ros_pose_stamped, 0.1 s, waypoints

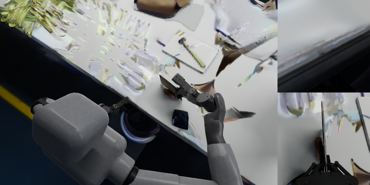R 481 -171 198, 27 52 -81, 96 -15 22, 4. L 295 43 -117, 65 -37 -67, -42 -90 9, 9. Camera 124 -150 1014, 25 17 -95, 57 -82 0
right_pose: {position: {x: 0.4809, y: -0.1712, z: 0.1983}, orientation: {x: -0.703, y: -0.641, z: -0.287, w: 0.108}}
right_gripper: {position: 0.0039}
left_pose: {position: {x: 0.2954, y: 0.0426, z: -0.1173}, orientation: {x: 0.896, y: -0.180, z: 0.386, w: 0.128}}
left_gripper: {position: 0.0086}

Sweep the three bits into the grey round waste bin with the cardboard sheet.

right_pose: {position: {x: 0.4488, y: -0.1604, z: 0.2031}, orientation: {x: -0.703, y: -0.642, z: -0.284, w: 0.112}}
right_gripper: {position: 0.0000}
left_pose: {position: {x: 0.2957, y: 0.0432, z: -0.1173}, orientation: {x: 0.896, y: -0.179, z: 0.386, w: 0.127}}
left_gripper: {position: 0.0000}
